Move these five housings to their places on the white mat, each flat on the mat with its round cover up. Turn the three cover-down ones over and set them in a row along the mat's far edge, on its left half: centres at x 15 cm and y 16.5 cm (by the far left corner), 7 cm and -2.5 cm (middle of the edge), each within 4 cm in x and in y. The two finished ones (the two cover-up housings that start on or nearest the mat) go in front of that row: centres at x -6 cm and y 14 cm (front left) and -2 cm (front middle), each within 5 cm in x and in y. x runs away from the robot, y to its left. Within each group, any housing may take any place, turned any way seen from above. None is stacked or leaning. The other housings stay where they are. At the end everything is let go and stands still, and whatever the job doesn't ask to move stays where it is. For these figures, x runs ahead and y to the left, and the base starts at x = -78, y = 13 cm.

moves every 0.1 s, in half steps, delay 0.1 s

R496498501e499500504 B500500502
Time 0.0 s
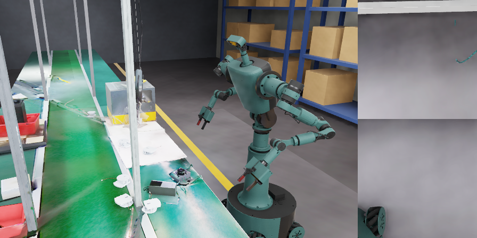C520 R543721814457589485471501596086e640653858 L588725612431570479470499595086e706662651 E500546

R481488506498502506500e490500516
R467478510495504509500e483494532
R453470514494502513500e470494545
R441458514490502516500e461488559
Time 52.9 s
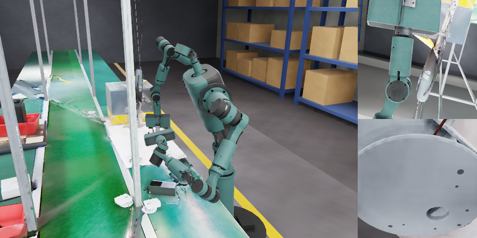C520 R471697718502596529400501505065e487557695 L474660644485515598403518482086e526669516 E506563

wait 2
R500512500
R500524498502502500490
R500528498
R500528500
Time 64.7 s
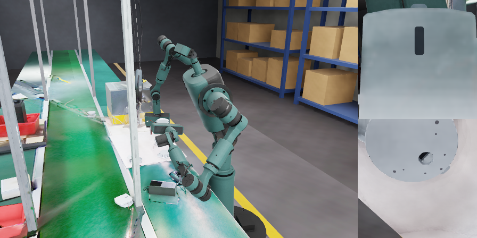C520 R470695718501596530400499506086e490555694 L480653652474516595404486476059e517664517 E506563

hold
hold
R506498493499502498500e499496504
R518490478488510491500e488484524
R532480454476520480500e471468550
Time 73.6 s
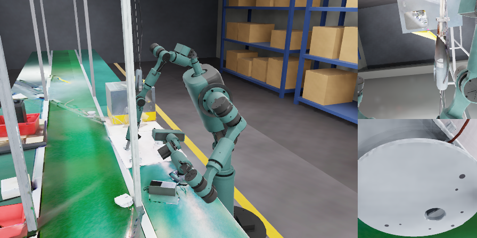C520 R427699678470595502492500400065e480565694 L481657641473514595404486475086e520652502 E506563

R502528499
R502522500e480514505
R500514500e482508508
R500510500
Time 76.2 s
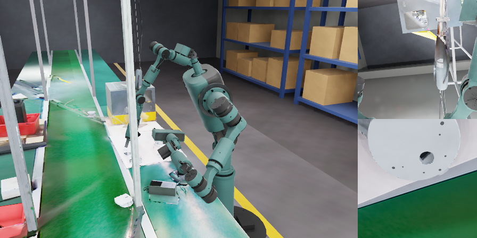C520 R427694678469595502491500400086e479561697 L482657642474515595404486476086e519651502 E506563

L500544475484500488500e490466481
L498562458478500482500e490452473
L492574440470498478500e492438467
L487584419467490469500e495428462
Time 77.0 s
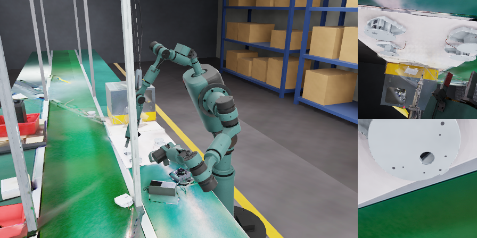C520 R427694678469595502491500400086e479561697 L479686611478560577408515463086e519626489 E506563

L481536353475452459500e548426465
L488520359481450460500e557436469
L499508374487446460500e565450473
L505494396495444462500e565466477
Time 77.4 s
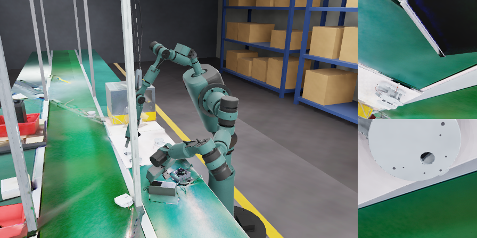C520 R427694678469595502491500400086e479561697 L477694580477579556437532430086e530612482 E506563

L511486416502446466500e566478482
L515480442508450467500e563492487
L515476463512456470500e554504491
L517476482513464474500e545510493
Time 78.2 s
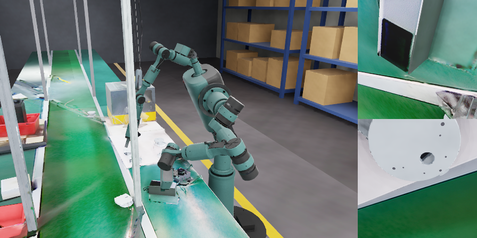C520 R427694678469595502491500400086e479561697 L484688563482582555506556418086e551610477 E506563

L502496500e502502499
hold
hold
hold
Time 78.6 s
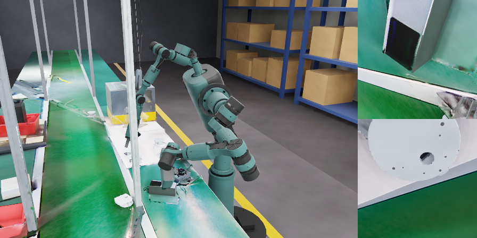C520 R427694678469595502491500400086e479561697 L485686564482581556509558419086e552611477 E506563

hold
L499506496499500498500e494496500
L497516479494498492500e484488500
L494528457489494485500e473480501
L488536441484492480500e460472502
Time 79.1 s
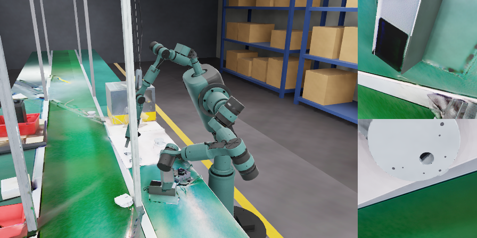C520 R427694678469595502491500400086e479561697 L484689560485583553513555418086e549609477 E506563

L481538427480490474500e447466507
L479540420479488470500e433464512
L473536417477486469500e424464516
L460526420476484471500e416466524
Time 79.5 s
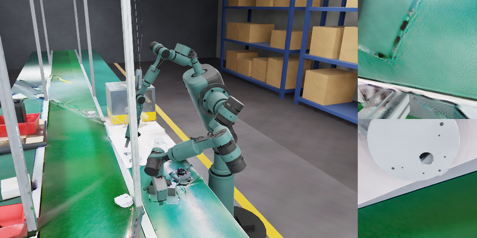C520 R427694677469595502491500400086e479561697 L480697544498592539530537412086e537602479 E506563

L451516432476484471500e407468532
L441504448478484474500e403474542
L432496468481484479500e403482550
L426492492484484482500e405490557
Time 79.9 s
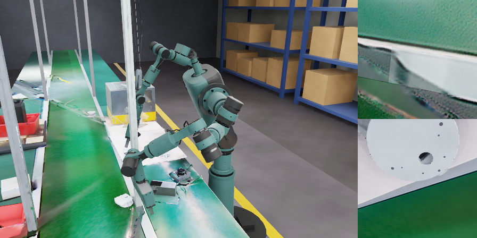C520 R427694677469595502491500400086e479561697 L468699529514596523548514413086e518596487 E506563

L422488513489486485500e408498563
L425486537493488486500e413504567
L427484554497488489500e423510569
L434484566498490491500e431514569
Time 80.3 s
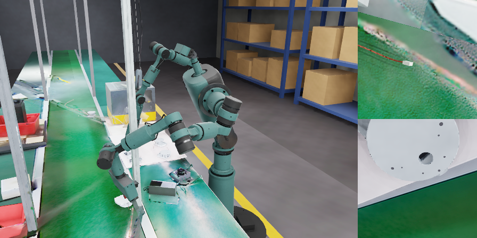C520 R427694677469595502491500400086e479561697 L451696533522596519558502419086e499595500 E506563

L445486571502494492500e443516564
L453488571503496495500e452516558
L466490562503496497500e465514547
L478492548503498497500e477512535
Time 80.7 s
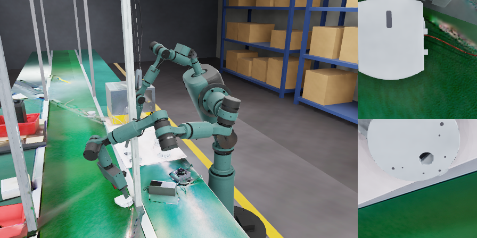C520 R427694678469595502491500400086e479561697 L439692548526594521563500422086e487598513 E506563

L489496528e486508521
L495500511e494502509
hold
hold
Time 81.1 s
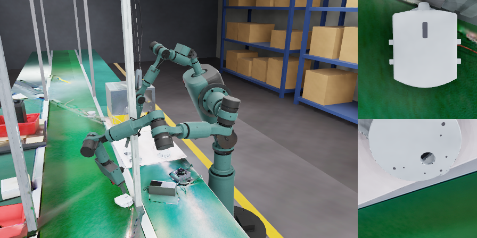C520 R427694678469595502491500400086e479561697 L436692553527594522563501422086e484600517 E506563

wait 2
L501512496
L501524494
L501528496502498500500
L499528496
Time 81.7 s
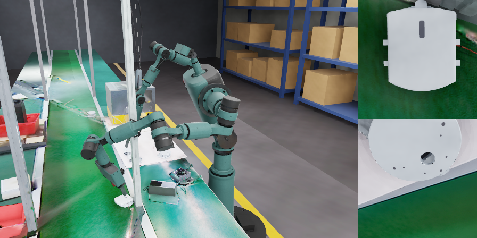C520 R427694678469595502491500400086e479561697 L437695553527594522563500423086e484601517 E506563

L500528494
L501528494
L501528496
L500520498
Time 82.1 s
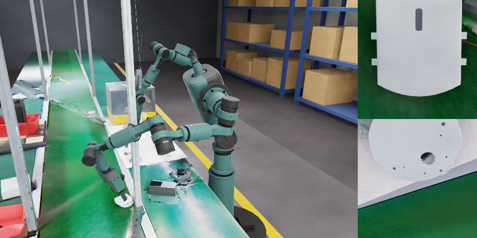C520 R427694678469595502491500400086e479561697 L437700551527594523564501423086e483605517 E506563

L504520501
L507524506
L509526506
L503514503
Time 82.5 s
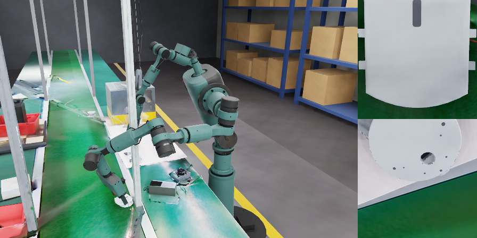C520 R427694678469595502491500400086e479561697 L437705552526594524564501423086e483608517 E506563

L501510502
L503512503
L503508503500500500460
L500502500500500500460
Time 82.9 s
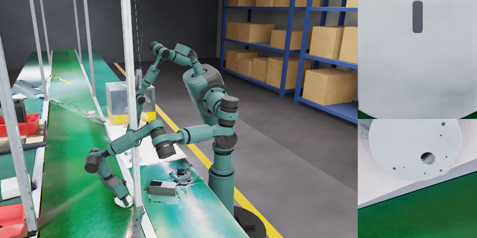C520 R427694678469595502491500400086e479561697 L438708553526594524564501423078e483609518 E506563

L500500500500500500460
L500500500500500500460
L500500500500500500460
L500500500500500500460
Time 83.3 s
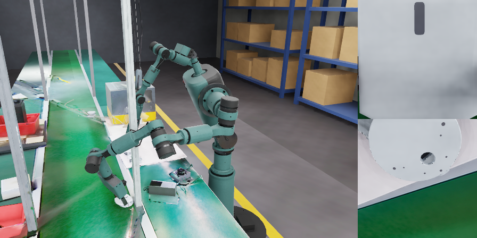C520 R427694678469595502491500400086e479561697 L438708553526593524564501423059e483609518 E506563

L495488497
L493478496
L493474496
L493474496
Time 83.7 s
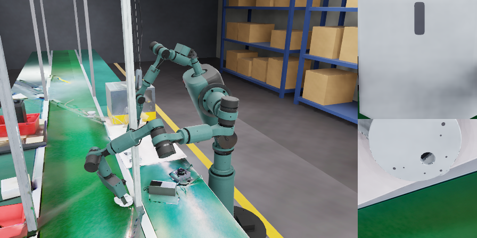C520 R427694678469595502491500400086e479561697 L438706552527594523564501423059e483608518 E506563

L491474496
L491474494
L493474496
L493476496
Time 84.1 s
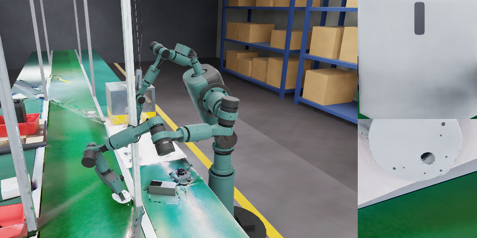C520 R427694678469595502491500400086e479561697 L436700551527594523564501423059e483605518 E506563

L495486497
L498498500
hold
hold
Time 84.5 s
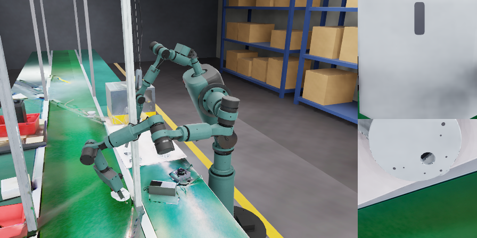C520 R427694678469595502491500400086e479561697 L435698550526594523564501423059e483605518 E506563

hold
L497492522510502500490e500506500
L482468572533510506490e500518500
L468436620560518515490e502534499
L461408637577520521490e505546497
L461388622578516526490e507546496
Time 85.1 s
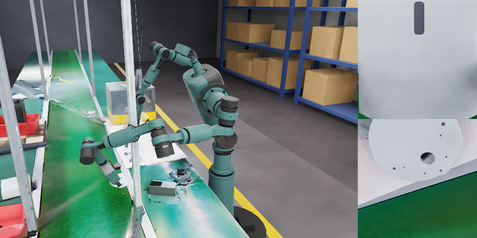C520 R427694678469595502491500400086e479561697 L431689565523587544557525422059e484608517 E506563

L468394587566510525490e509540496
L478430546543506519490e507528498
L492476515517502506490e502512499
L500496502
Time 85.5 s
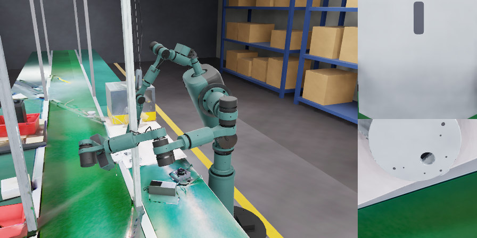C520 R427694678469595502491500400086e479561697 L424668584515560579541569440059e485616517 E506563

hold
hold
hold
L505494512506502501490e500504500
L514478541525508506490e501522502
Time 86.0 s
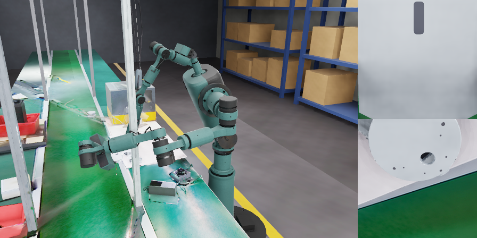C520 R427694678469595502491500400086e479561697 L424668584516558580541570441059e485617517 E506563

L524456570549514510490e503546513
L529434580567516513490e505564520
L529416573580512518490e509574523
L523408549585504522490e517578521
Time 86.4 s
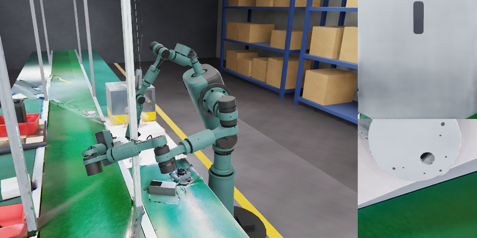C520 R427694678469595502491500400086e479561697 L429656598520524595527592471059e486627519 E506563

L514410520581494521490e521576522
L505428495572488516490e524568518
L501448482557486512490e518552517
L498470483533490506490e512532509
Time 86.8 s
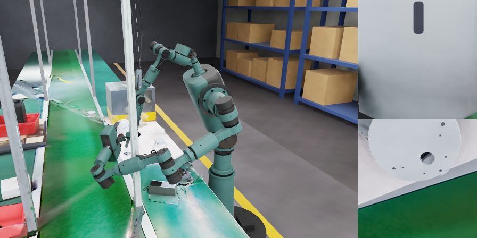C520 R427694678469595502491500400086e479561697 L431639602517475595512597523059e490641523 E506563

L500492494512496503490e505512505
hold
hold
hold
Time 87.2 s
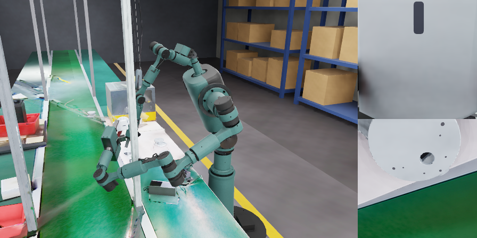C520 R427694678469595502491500400086e479561697 L431635600514462591507592538059e492645524 E506563

hold
R502496492497504497500e497496503
R506484467485520492500e495490513
R515466434471538484500e490480524
R521442400459550475500e487474534
R524412372449558466500e488468540
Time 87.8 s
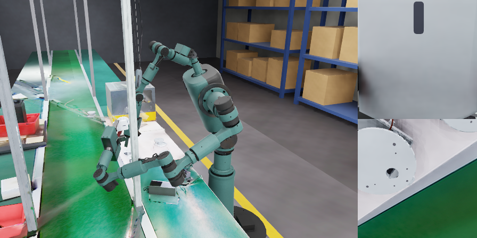C520 R430689667479597493470486405086e477558701 L431635600514462591507592538059e492645524 E506563

R523380351440560458500e488466547
R519346344436556453500e487466552
R515320351434548450500e491466553
R508306370438538453500e494470550
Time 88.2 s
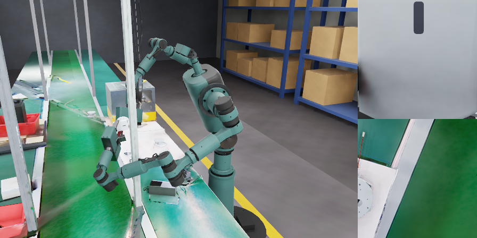C520 R436661635499589454426468440086e475551710 L431635600514462591507592538059e492645524 E506563

R505312400444528459500e497474543
R500344434456518468500e499480535
R499404465474510481500e499488520
R501466490491504494500e500496508
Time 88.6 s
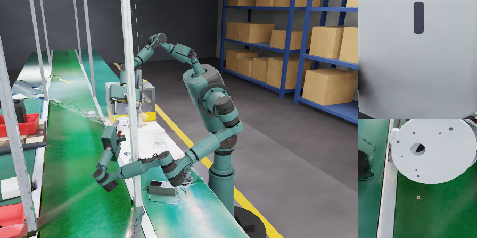C520 R436624615509564424409474468086e474546718 L431635600514462591507592538059e492645524 E506563

R500494500
hold
hold
hold
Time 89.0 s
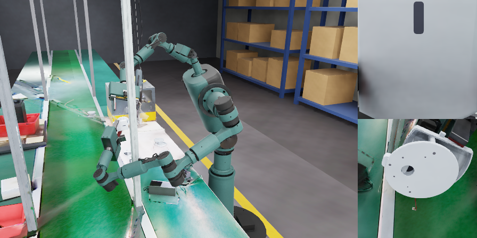C520 R436622614509562422408475469086e474546719 L431635600514462591507592538059e492645524 E506563

R495526478e488520483
R494570441e471556451
R500576434e472562448
R504538466e488532474
R502508492
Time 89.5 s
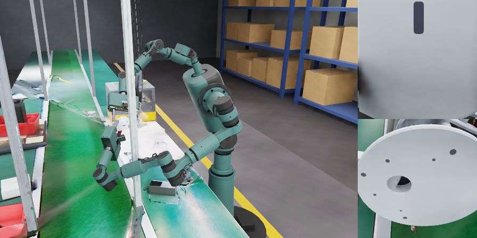C520 R436634605510563423408476469086e470554712 L431635600514462591507592538059e491645524 E506563

hold
hold
hold
R500500500500500500460
R500500500500500500460
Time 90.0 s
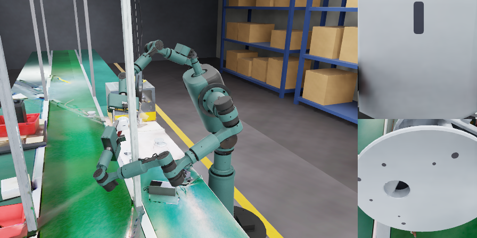C520 R436634604510563423408475469078e470555711 L431635600514462591507592538059e492645524 E506563

R500500500500500500460
R500500500500500500460
R502500500500500500460
R500500500500500500460
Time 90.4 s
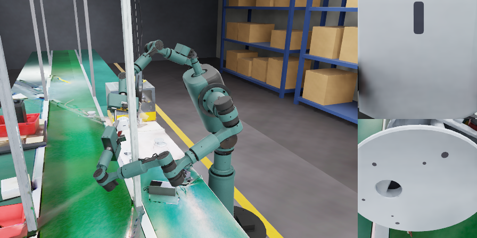C520 R436634604509563422408475469065e470555711 L431635600514462591507592538059e492645524 E506563

hold
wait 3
L500500500500500500527
L498500500500500500527
L500500500500500500520
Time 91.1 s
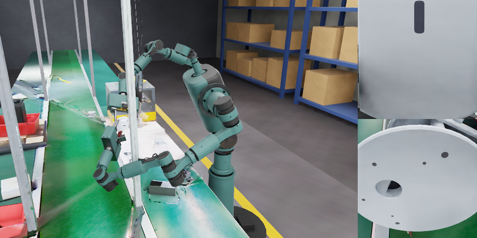C520 R436634604509563422408475469065e470555711 L431635600514462591507592538075e492645524 E506563

hold
hold
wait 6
L504510476e505502495
L515526434e514508485
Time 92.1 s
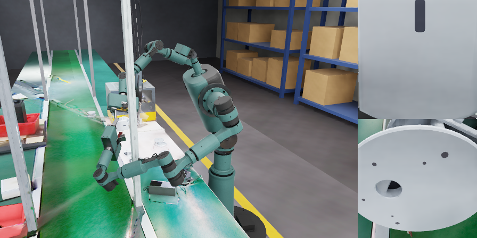C520 R436634604509563422408475469065e470555711 L431635599515461591507592538086e492645524 E506563

L518528428e517510482
L509516465e508504492
L501504494
hold
